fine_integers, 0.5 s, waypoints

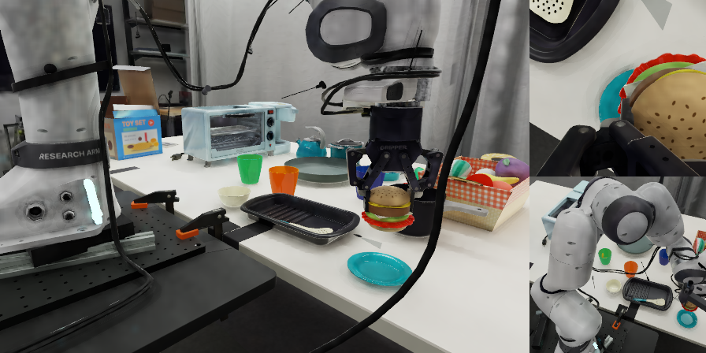R 357 -385 100, 2 -1 -100, 62 -78 2, 63. Camera -133 -615 296, 66 70 -28, 73 -68 0
35705,-38467,10021,29528,10298,227,6295

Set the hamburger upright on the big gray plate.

47385,-26053,13265,25018,19061,-52,2313
